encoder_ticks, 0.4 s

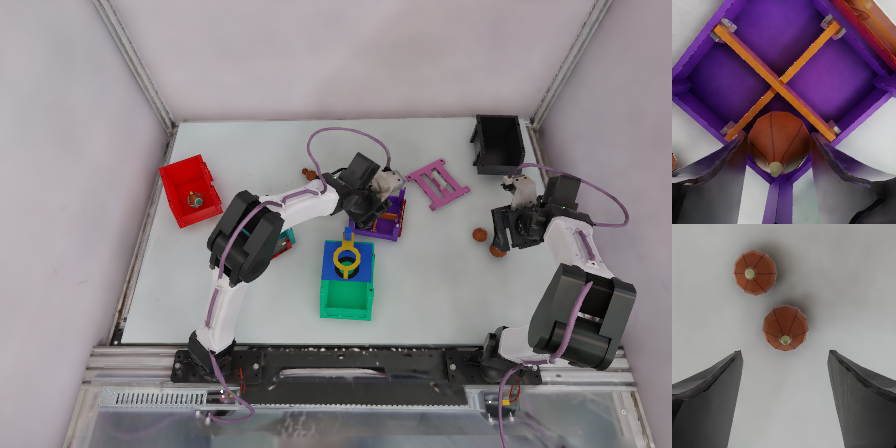R joints -20 80 48 -31 -18 -31, 290 -376 86, 51 14 -85, 26 -96 0, 63. L joints -41 124 90 -23 6 16, 380 -37 44, 34 -45 -83, -84 -54 -6, 43. Camera -174 13 968, 50 3 -87, 1 -100 -3
1821,2960,2598,1690,1841,1696,63,1586,3464,3076,1789,2121,2225,43

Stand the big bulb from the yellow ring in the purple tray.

1821,2960,2598,1690,1841,1696,63,1586,3467,3069,1793,2120,2225,0
